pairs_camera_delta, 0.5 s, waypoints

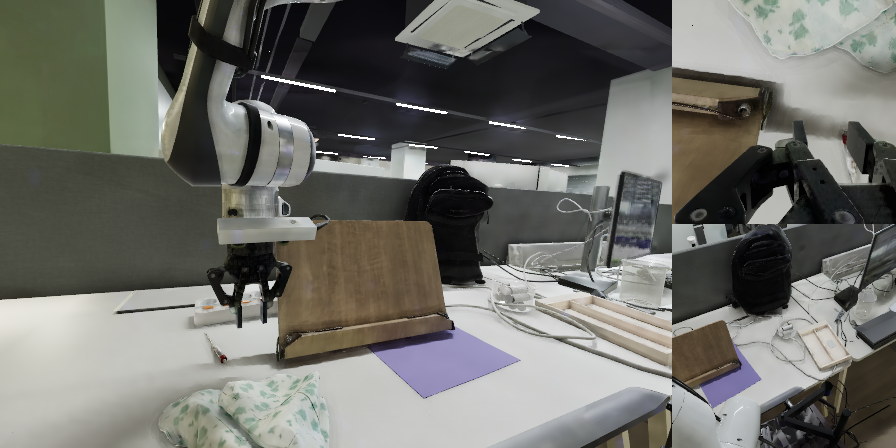R -145 161 460, -2 100 9, -88 2 -47, 37. Camera 305, 5 -99 -10

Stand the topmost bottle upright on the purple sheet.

position x=+154 y=-25 z=-9 rotation rx=+3.6 ry=+20.2 rz=+1.1 grip=-1
